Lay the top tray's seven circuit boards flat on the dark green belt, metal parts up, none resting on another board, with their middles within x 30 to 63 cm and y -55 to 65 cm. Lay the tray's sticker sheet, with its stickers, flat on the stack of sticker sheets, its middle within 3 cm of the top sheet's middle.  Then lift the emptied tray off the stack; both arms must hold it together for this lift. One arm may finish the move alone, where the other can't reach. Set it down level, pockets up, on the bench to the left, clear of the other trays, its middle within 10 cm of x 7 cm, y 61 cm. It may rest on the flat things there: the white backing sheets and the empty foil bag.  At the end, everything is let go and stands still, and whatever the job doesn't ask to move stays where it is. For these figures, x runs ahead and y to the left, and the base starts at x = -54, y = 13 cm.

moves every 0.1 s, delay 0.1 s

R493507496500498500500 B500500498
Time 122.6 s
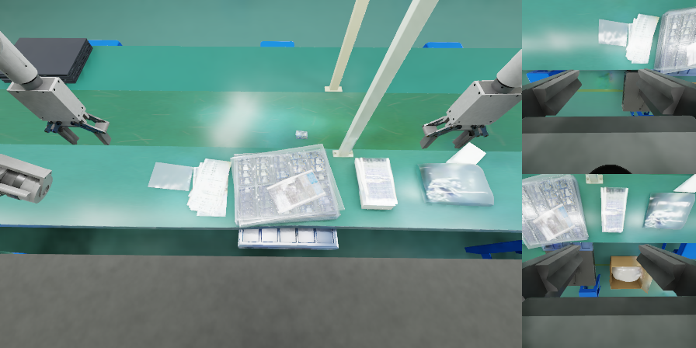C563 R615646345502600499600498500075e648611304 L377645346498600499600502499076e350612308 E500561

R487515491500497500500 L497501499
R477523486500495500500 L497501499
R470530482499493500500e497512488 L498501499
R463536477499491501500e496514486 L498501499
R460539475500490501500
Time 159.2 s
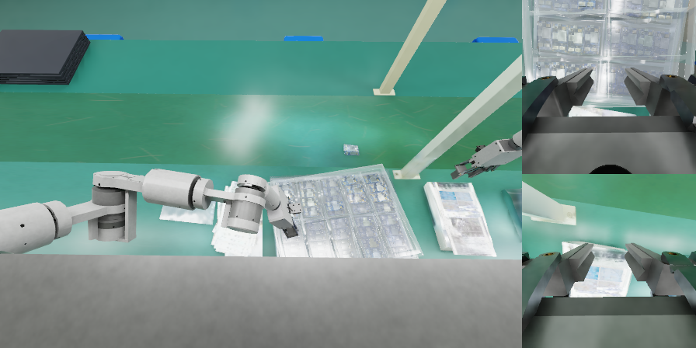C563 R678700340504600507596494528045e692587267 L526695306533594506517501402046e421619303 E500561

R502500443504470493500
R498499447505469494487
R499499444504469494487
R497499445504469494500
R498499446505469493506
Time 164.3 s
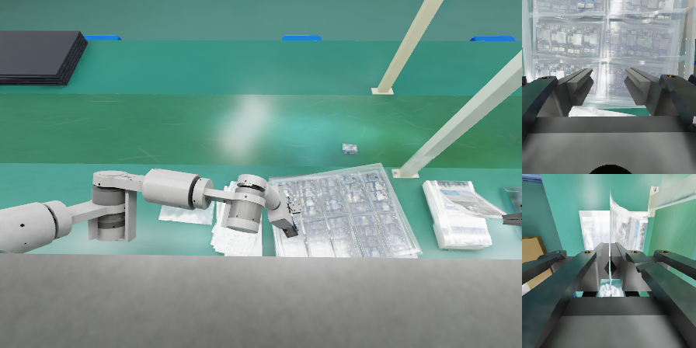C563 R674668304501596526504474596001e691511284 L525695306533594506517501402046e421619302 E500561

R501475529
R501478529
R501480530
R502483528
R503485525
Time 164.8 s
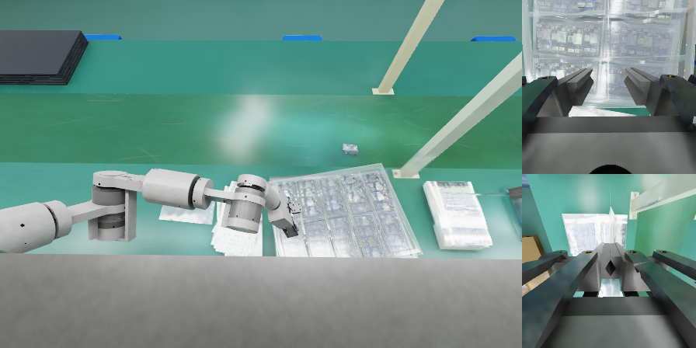C563 R674657318501597526503474597000e679497295 L525695306533594506517501402046e421619302 E500561

R503487524
R503488524
R503489520
R503491517
R501495509
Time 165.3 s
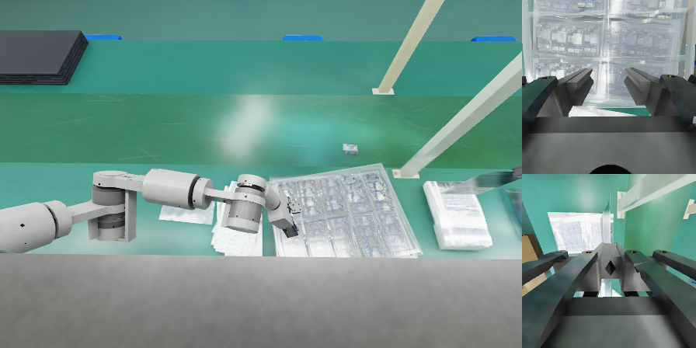C563 R676651330501597526503474597000e671491299 L525695306533594506517501402046e421619302 E500561

R500499502
hold
hold
hold
hold
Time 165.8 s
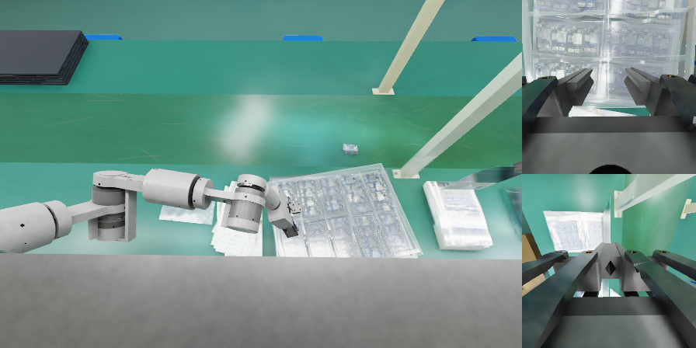C563 R676650331501596526503474596000e670490300 L525695306533594506517501402046e421619303 E500561

hold
R500502505
R500504510
R501505512
R501505512
R500504511
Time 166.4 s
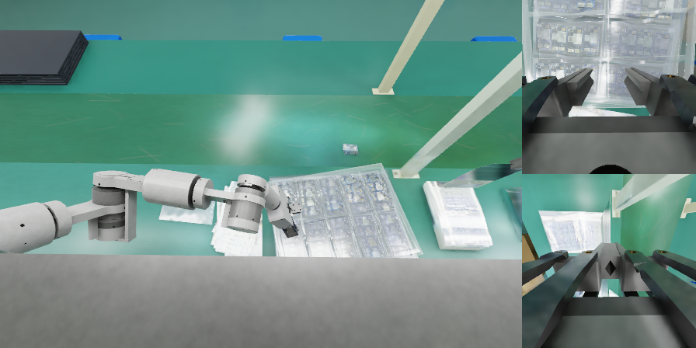C563 R676652335501597526503474596000e669492303 L525695306533594506517501402046e421619302 E500561

R500504511
R501506512
R501506511
R500506499
R499506489
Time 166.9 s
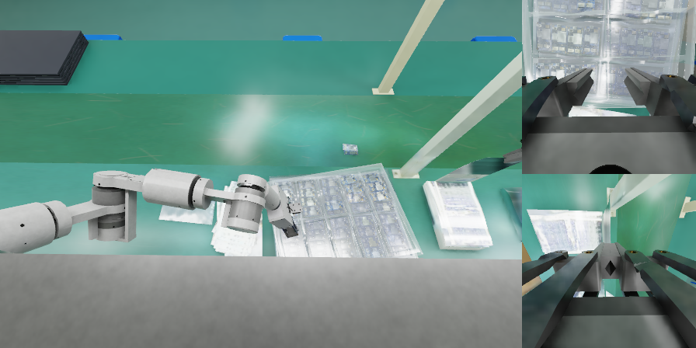C563 R676654340501596526503474596000e668495306 L525695306533594506517501402046e421619302 E500561

R499506486
R500506486
R500506486
R500507486
R500508481
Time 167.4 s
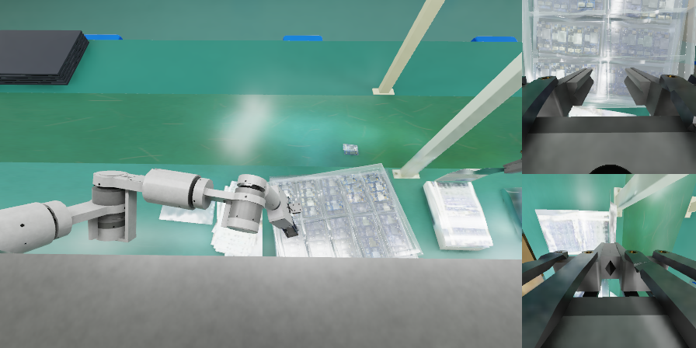C563 R676658331501597526503474597000e674498302 L525695306533594506517501402046e421619302 E500561

R499510477
R499512473
R500513470
R499516469
R499518469
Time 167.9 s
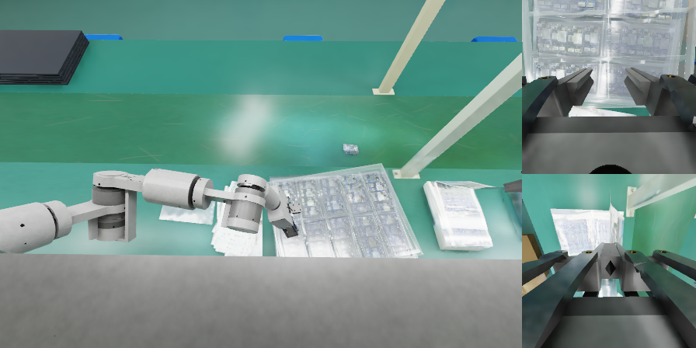C563 R676664318501597526503474596000e684505294 L525695306533594506517501402046e421619302 E500561

R499523471501500501500
R499527472e531534463
R500529472501501500500
R500530473502502500500
R501531474
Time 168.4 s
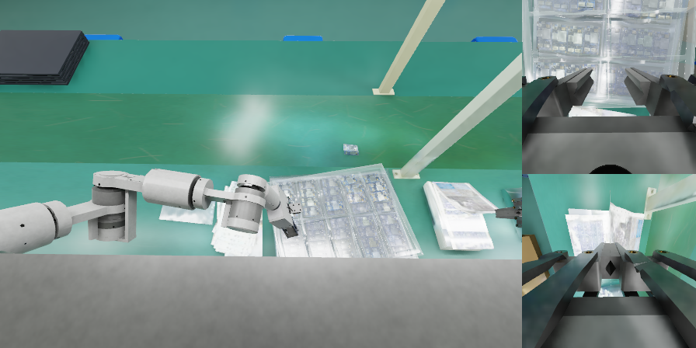C563 R674678304499596529499471596000e697522273 L526695306533594506517500402046e421619303 E500561

R501532478502505501500
R493535488503504502500e511555438
R494533491503502501500
R497532491503501501500
R498532491
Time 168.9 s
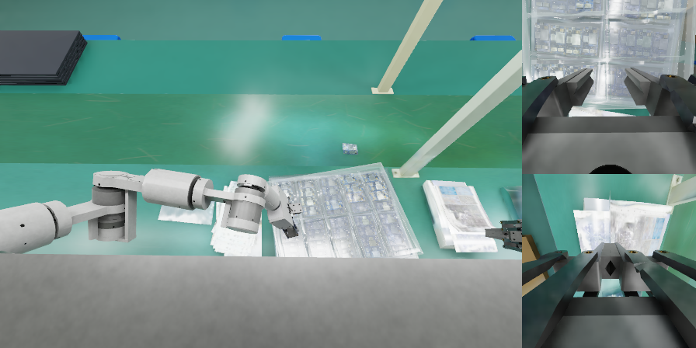C563 R675696294501595532503468595000e703545241 L526695306533594506517500401046e421619303 E500561

R498527492502501500500
R498521495
R499511497
R500500500 B500500500
R500500500 B500500500
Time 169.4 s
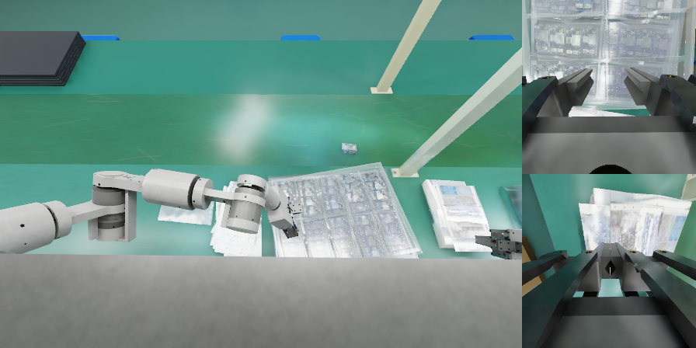C563 R674701294501594534503466594001e702554235 L526695306533594506517500401046e421619303 E500561

R505501496
R501497500
Re500499501
hold
hold
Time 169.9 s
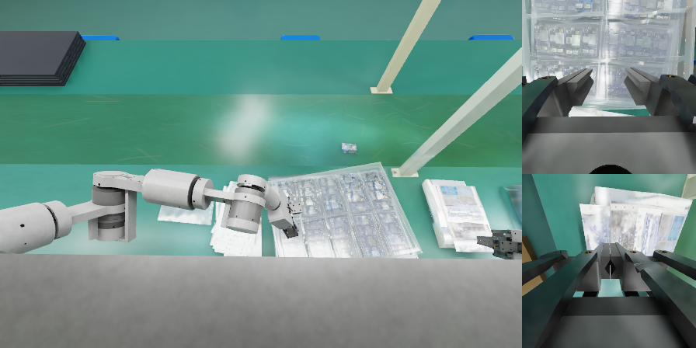C563 R675701293501594534503466594001e702553235 L526695306533594506517500401046e421619303 E500561

hold
R499498503
R499496505
R498497507
R497499509
R496500509
R496500510
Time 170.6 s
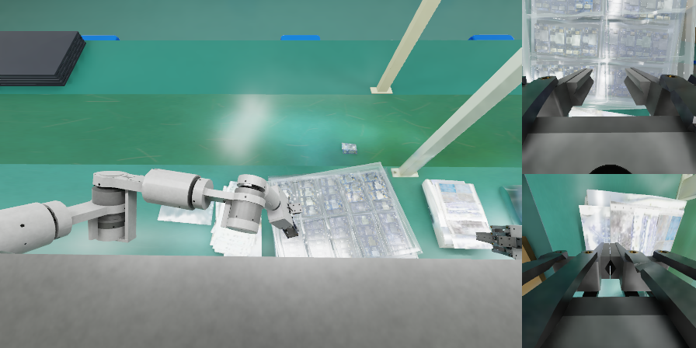C563 R674700297501594534504466594001e703553237 L526695306533594506517500401046e421619303 E500561

R497500510
R497500509
R498501505
hold
hold
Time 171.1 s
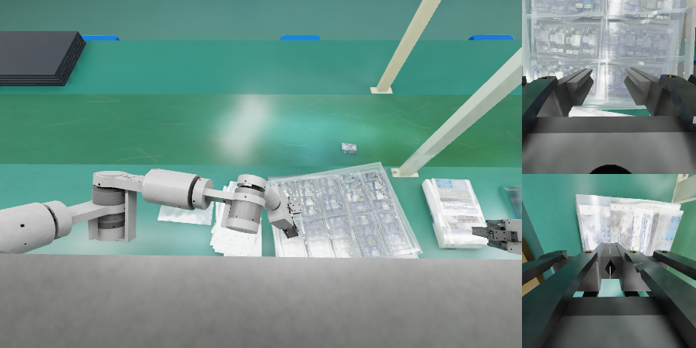C563 R673699300501594534504466594001e703554239 L526695306533594506517500401046e421619303 E500561

hold
hold
R500500500500500500540
R500499500500500500540
R500490498500500500537
R499481495500500500518
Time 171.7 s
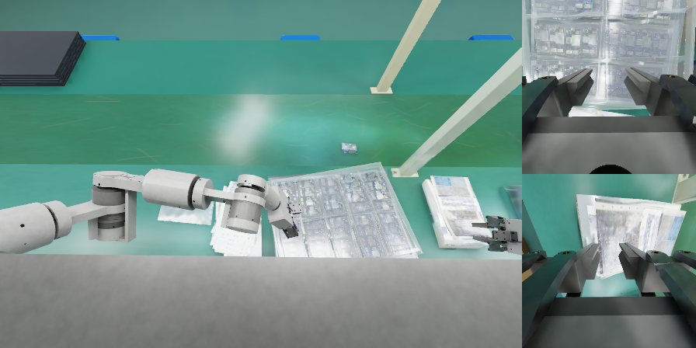C563 R672697299501594534504466594042e703555240 L526695306533594506517500401046e421619303 E500561

R484480505500500500505
R468483516
R455491528499499500500
R447499534
R439501535499500501500
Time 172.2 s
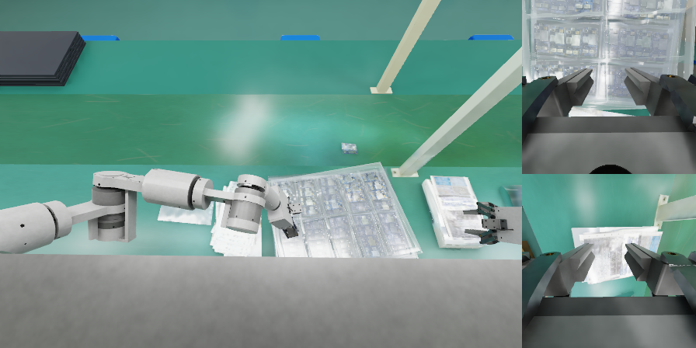C563 R655691309502594533502467594044e700564244 L526695306533594506517500401046e421619303 E500561

R437502528497499500500
R434502523496498500500
R433502516495497501500
R431503512493497501500
R432502512493497500500
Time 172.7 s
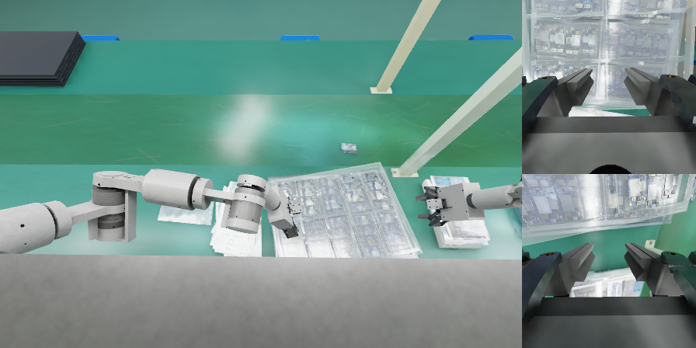C563 R621693318501597523498477597044e683602257 L526695306533594506517500401046e421619302 E500561

R430503509493496501500
R432503509493496500500
R433502509493496500500
R433502509493496500500
R436503509493497500500
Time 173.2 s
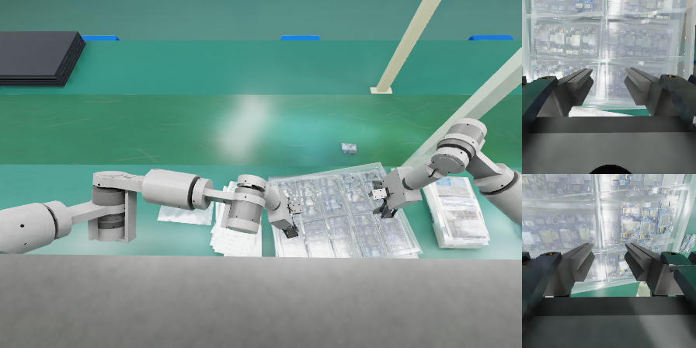C563 R583695323500600507490493599044e649626281 L526695306533594506517500401046e421619302 E500561

R439504507493497500500
R454507507495498500500
R466510504497498501500
R482513501
R495515500
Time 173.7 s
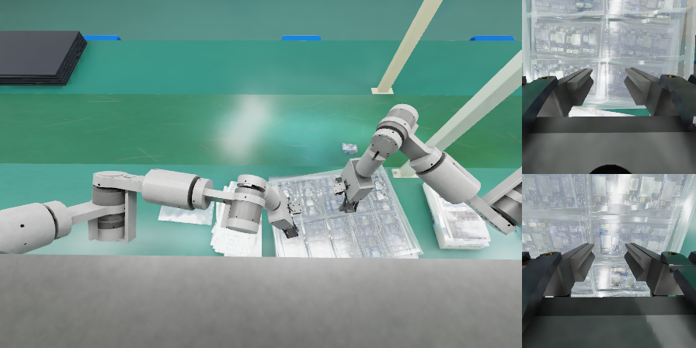C563 R564699325499600500486499599044e630630291 L525695306533594506517500402046e421619302 E500561

R501509500
R501502500
hold
hold
R498504499500501499500
R496508498
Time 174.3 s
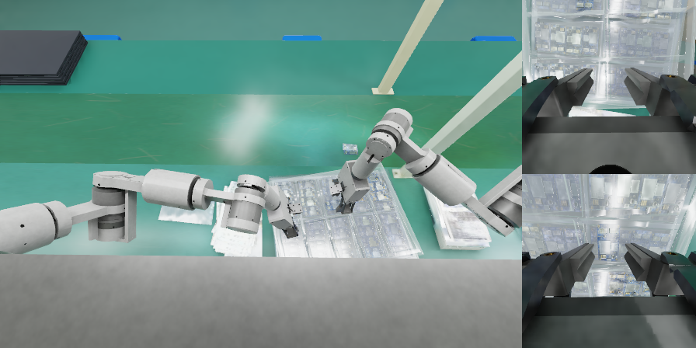C563 R564702325501600500487500599044e629630290 L526695306533594506517500401046e421619302 E500561

R497508498
R499508499
R500507500
R500507500
R500504500500500499482
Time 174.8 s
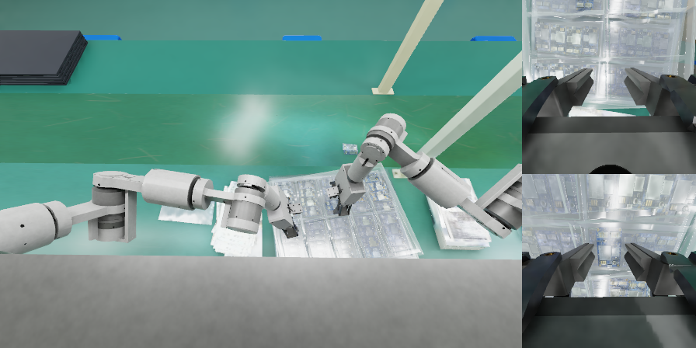C563 R563706324501600500487500599042e628631289 L526695306533594506517500401046e421619303 E500561

R501500500501500500482
R500500500501500500488
R500501500500501500494
R500500500500501500494
R501501500500500500494
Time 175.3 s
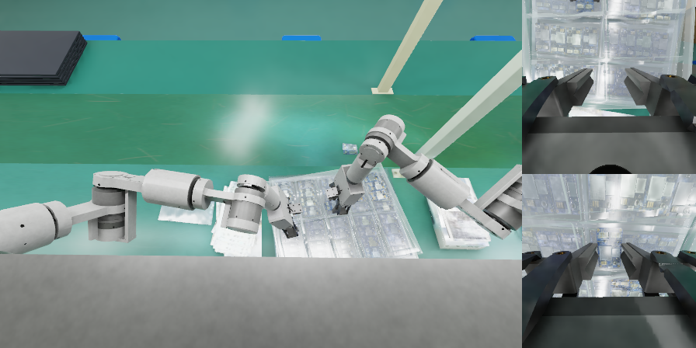C563 R563706324501600501487500599033e627631290 L526695306534594506517500401046e420619302 E500561

R501501500500500500504
R500490501 L496507501
R500480501 L493515501
R490479515502501501500 L494518501
R478479532505502504500 L496518500e494500503
R469489545507503505500 L498515500e496498506
R465499552508503506500 L498513500
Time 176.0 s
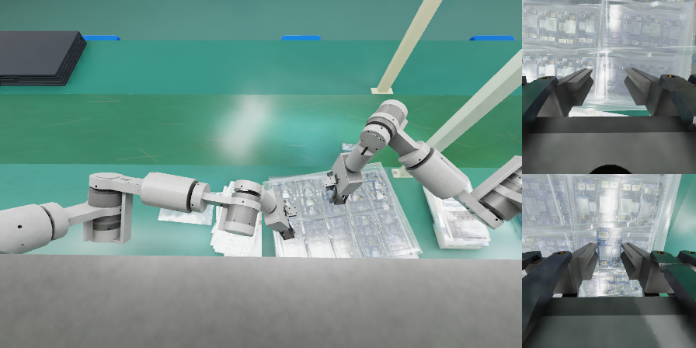C563 R554697339496600508491491599033e621628296 L523703306533594506517500402046e418620302 E500561

R462501554508503506500 L500506500500499499460
R462502555508503506500 L500502499500499499460
R462501554508503506500 L500501499500500500466e501495508
R463501554508503506500 L500500500500500500486e502493510
R461502554508502507500 L500499502
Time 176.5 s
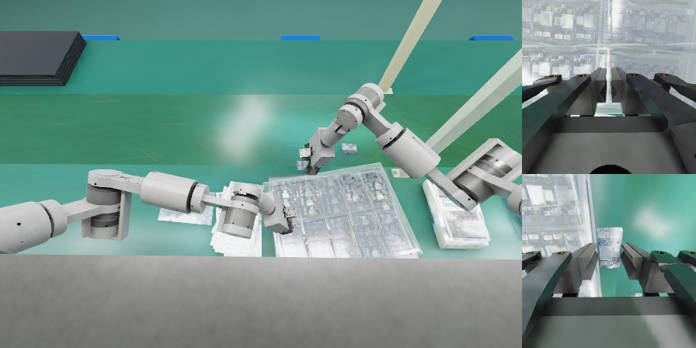C563 R534699369485596524498476597033e607624304 L523704306534594506518500402006e418619304 E500561

R462504554508503507500 L500500500500500500495
R464514550508503506500 L500500500500501500495
R467524546507502505500
R480534527504501503500
R495545506 Le502493509
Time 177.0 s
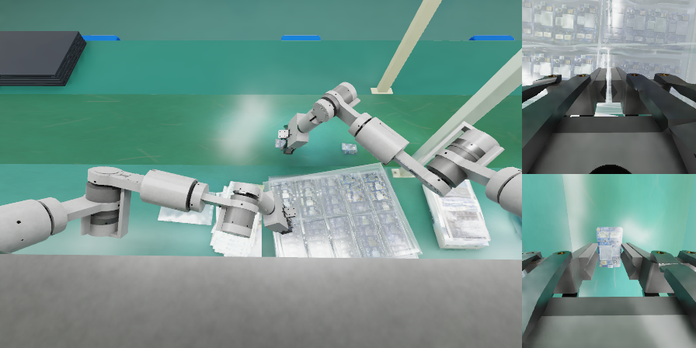C563 R519708391478591535504465594033e595620309 L523704306534594506518500402006e418618305 E500561

R498533500500500500514 Le502493510
R501522499500500500513
R500510500500500501510
R499502500
hold
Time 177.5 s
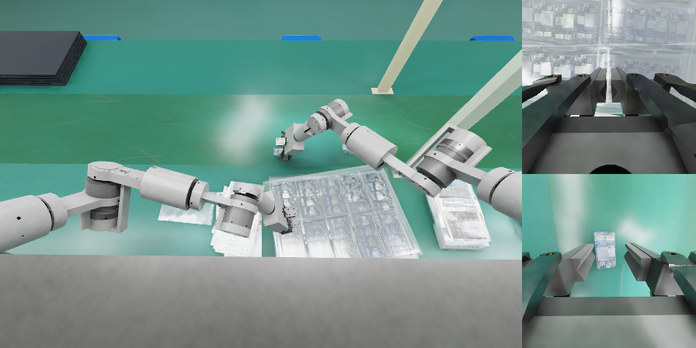C563 R519719390478591535504465594044e590620308 L523704306534594506518500402006e418617307 E500561

hold
hold
hold
hold
R500490500
R500480500
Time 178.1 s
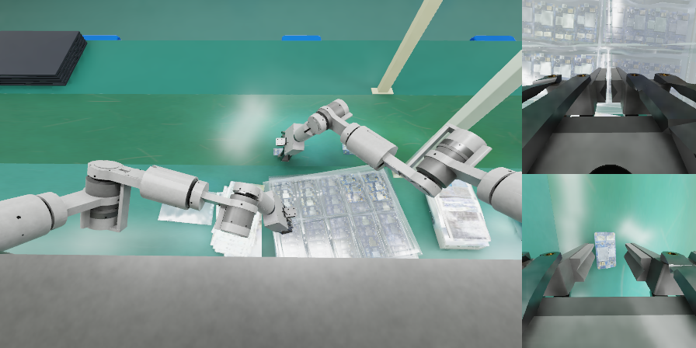C563 R518718389478591534504466594044e592620308 L523704306534594506518500402006e418617307 E500561

R503465497
R506452496500500499500
R519455483497499497500
R531462468494498496500
R539480459493497496500
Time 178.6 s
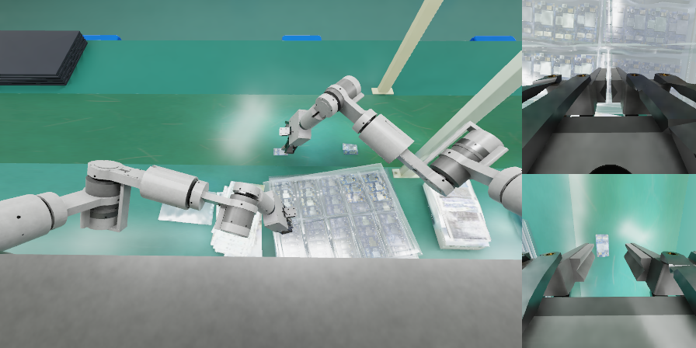C563 R527695380481594529500471596044e603622307 L523704306534594506518500402006e418617307 E500561

R546496454492497495500
R546501452492497494500
R546503452491497494500
R545502453492496495511
R546503452492497495511
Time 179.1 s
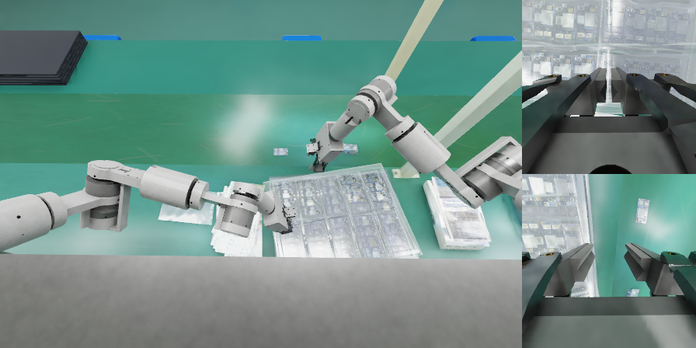C563 R551695354489599513491486599050e621626301 L523704306534594506518500402006e418617307 E500561

R546504451491497495508
R546503452491497495500
R546502451492497494510
R546502452492496494510
R542503455492497495506e532497485
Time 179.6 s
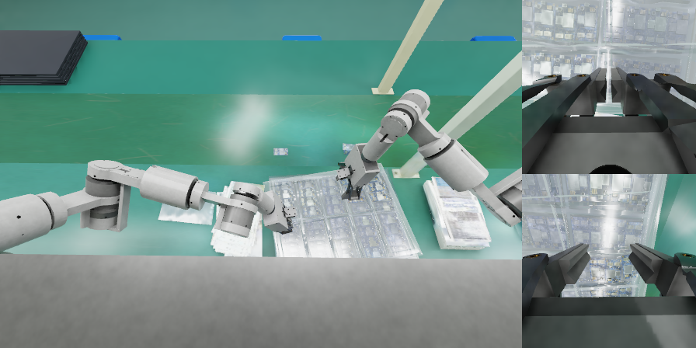C563 R575696328499600497485503599062e637627292 L523704306534594506518500402006e418617307 E500561

R540504458493498496500
R531507468494498497500
R524511476495498497500
R512514488
R504515497
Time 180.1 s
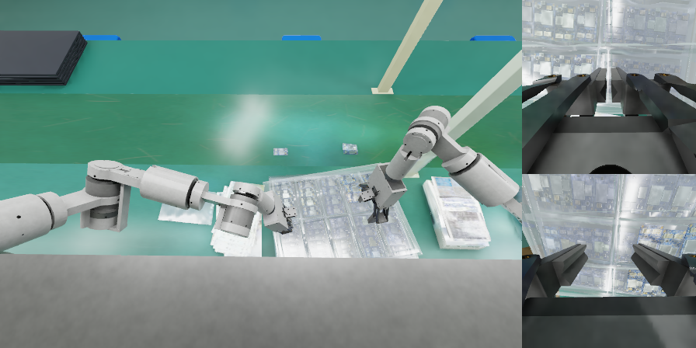C563 R588701315504599488482512598062e647626286 L523704306534594506518500402006e418617307 E500561

R501509499
R500502499
hold
hold
R499506501
R498511502
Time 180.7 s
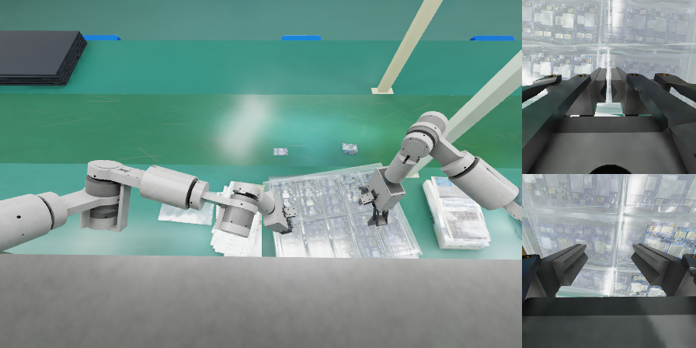C563 R588703315504599489482512598062e647626285 L523704306534594506518500402006e418617307 E500561

R498509505
R498506508
R497503510
R497500512
R499497504
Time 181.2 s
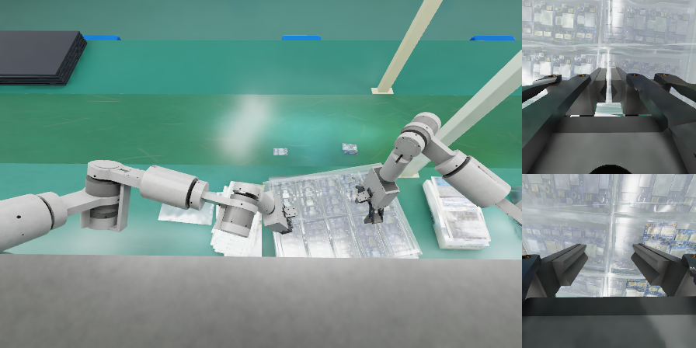C563 R586706319504599488482512598062e645627287 L523704306534594506518500402006e418617307 E500561

R501495495
R499497504
R497500516
R498504514
R499507507
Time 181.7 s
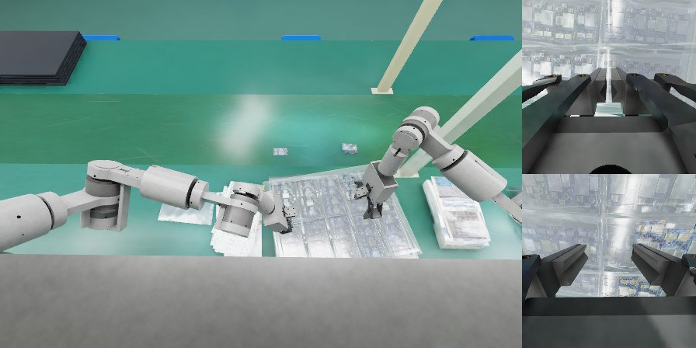C563 R585706323503599488482512598062e644626288 L523704307534594506518500402006e418617307 E500561

R501504496
R502501488
R504502484
R504502484
R503494490
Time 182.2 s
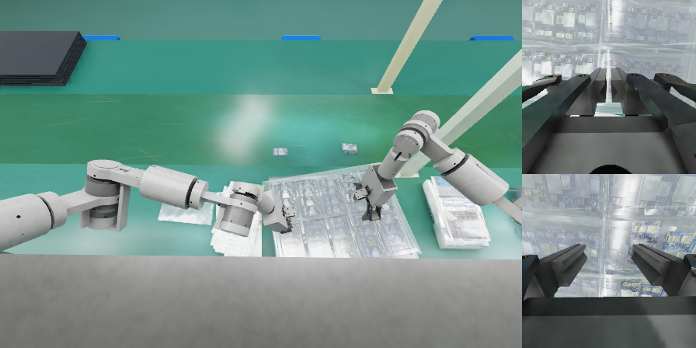C563 R585706319502599490482510598064e645627287 L523704307534594506518500402006e418617307 E500561

R502486496
R498485510503501501492
R494486521507503501493
R493493524508504501485
R493500525507504501490
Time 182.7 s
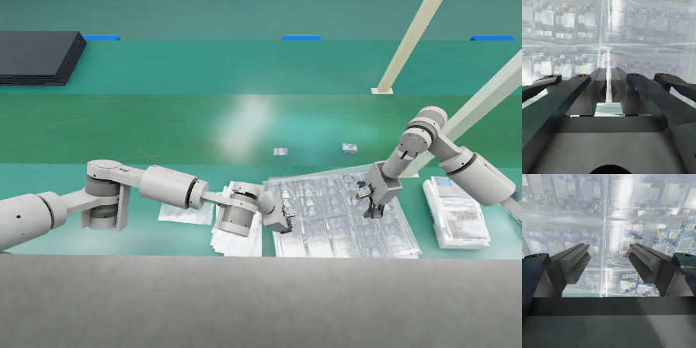C563 R585700323502600496485504599052e645626287 L523704307534594506518500402006e418617307 E500561

R496505517505503501493
R498509508
R500506502
hold
hold
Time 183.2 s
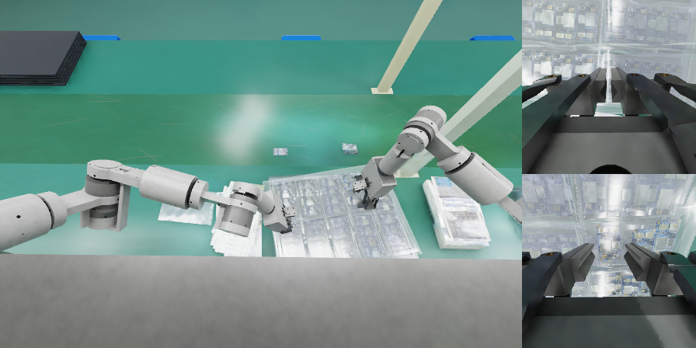C563 R584702329501600501488499599044e644626287 L523704307534594506518500402006e418617307 E500561

hold
R497503500500497500500
R495505499500494499500
R496506499500496499500
R498507500
R500507500
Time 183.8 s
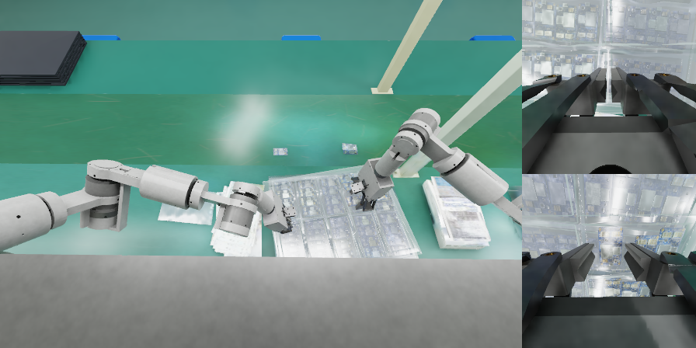C563 R582705328502600501482499598044e644627287 L523704307534594506518500402006e418617307 E500561

R500507500
R500504500499500500483
R500500500500500500483
R499500500500500500487
R500501501500500500494
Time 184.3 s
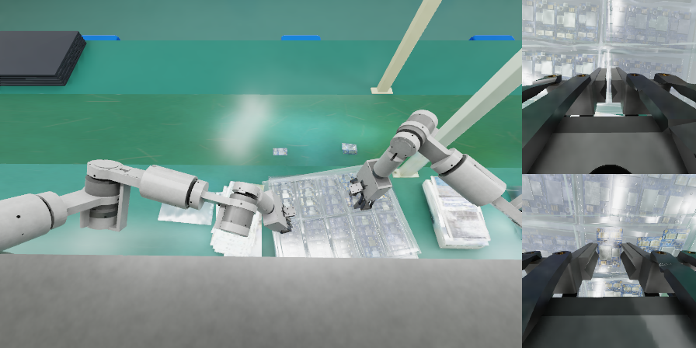C563 R582706328502600500482500598033e643627288 L523705307534594506518500402006e418617307 E500561

R500500501500500500494
R500500501500500500494
R500501500500500500504
R500491500
R500481501
R491479514502501502500
R482478529505502503500
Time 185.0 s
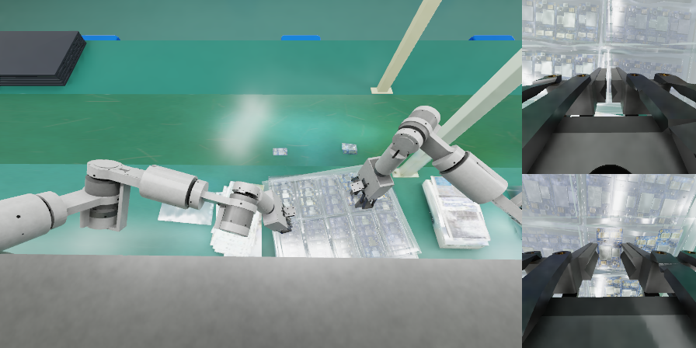C563 R581701330501600501483499598033e641626290 L523704307534594506518500402006e418617307 E500561

R474487542507503504500
R468498551508503505500
R467501554508503505500
R467501553508504505500
R466501553508504505500
